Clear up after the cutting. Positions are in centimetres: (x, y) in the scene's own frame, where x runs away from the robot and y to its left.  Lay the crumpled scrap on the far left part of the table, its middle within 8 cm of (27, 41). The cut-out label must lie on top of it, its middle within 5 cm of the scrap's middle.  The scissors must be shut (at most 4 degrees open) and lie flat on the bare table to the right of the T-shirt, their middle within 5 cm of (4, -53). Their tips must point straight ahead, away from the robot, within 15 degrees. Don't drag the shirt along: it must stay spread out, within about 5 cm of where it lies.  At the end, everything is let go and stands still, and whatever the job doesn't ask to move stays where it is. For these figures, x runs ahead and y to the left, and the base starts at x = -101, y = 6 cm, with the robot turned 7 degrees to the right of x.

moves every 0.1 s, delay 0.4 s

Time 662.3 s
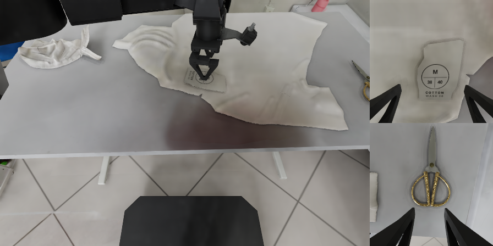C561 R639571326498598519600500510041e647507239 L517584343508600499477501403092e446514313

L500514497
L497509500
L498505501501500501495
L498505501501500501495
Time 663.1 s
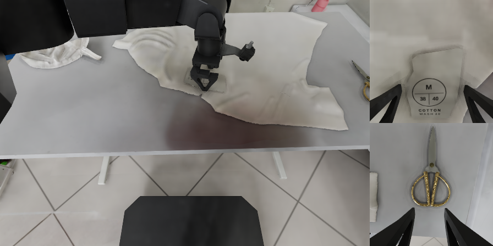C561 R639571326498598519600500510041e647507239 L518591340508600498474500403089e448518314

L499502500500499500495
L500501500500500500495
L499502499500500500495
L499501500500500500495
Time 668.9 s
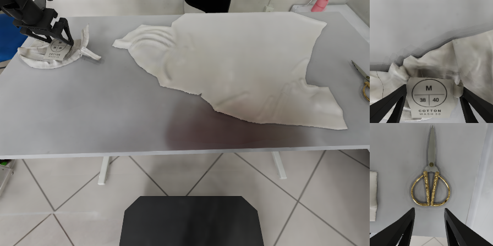C561 R639571326498598519600500510041e647507239 L398586374505597526598500482075e393515287

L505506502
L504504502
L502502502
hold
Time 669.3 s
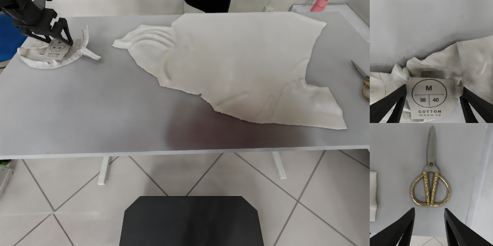C561 R639571326498598519600500510041e647507239 L397586375504597526599500483075e394515288

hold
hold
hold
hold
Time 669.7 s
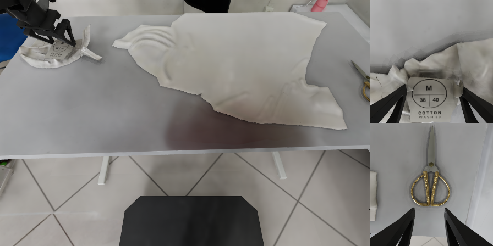C561 R639571326498598519600500510041e647507239 L399587376505597526599500483075e395516289

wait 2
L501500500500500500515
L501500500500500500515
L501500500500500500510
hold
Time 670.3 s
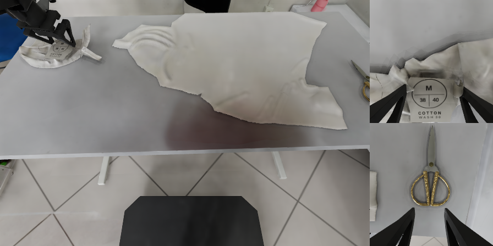C561 R639571326498598519600500510041e647507239 L399587376504597525599500483075e395516289

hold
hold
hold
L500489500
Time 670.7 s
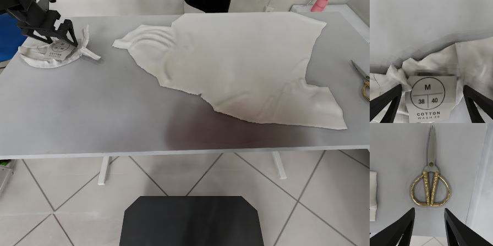C561 R639571326498598519600500510041e647507239 L399587376504597525599500483089e395516289

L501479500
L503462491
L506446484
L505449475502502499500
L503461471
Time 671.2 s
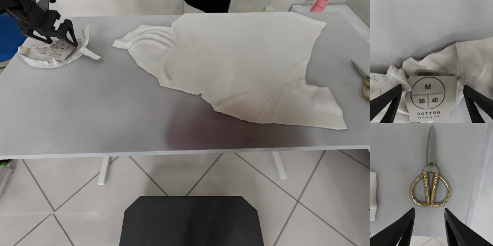C561 R639571326498598519600500510041e647507239 L399587375504597525599500484089e394515288

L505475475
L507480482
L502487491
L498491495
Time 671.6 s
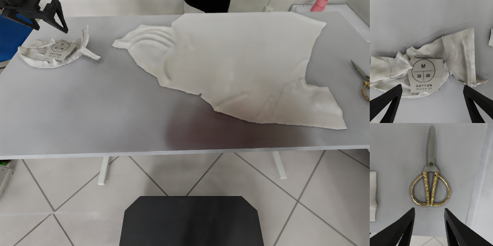C561 R639571326498598519600500510041e647507239 L401571370504597525599500484089e389509282

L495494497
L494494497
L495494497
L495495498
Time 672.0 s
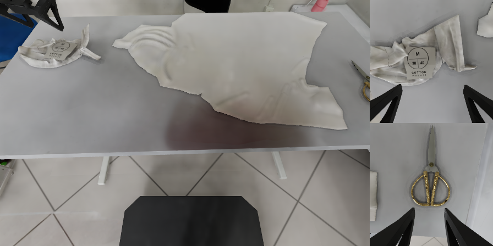C561 R639571326498598519600500510041e647507239 L404567365504597525598500482089e385506277

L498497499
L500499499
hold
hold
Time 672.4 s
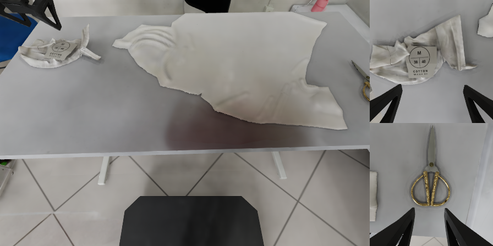C561 R639571326498598519600500510041e647507239 L403566364504597525598500483089e385506276

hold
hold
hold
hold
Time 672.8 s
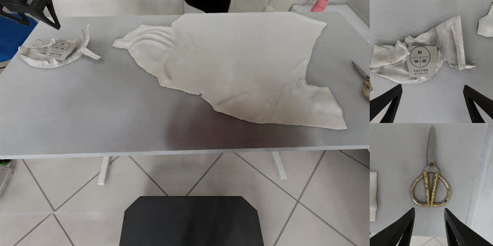C561 R639571326498598519600500510041e647507239 L403565364504597525598500482089e384506276

hold
hold
hold
hold
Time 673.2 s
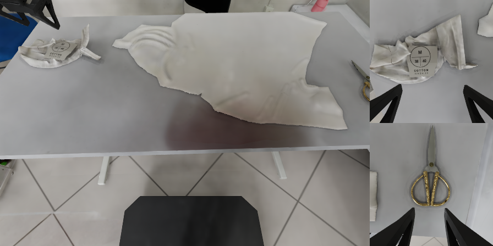C561 R639571326498598519600500510041e647507239 L403565364504597525598500483089e384506275

hold
hold
hold
hold
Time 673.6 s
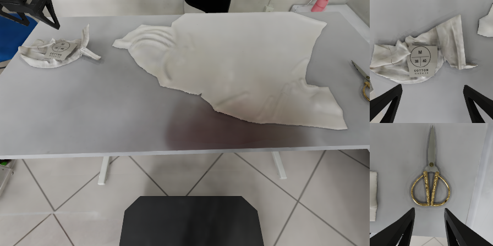C561 R639571326498598519600500510041e647507239 L403565364504597525598500483089e384506275

done
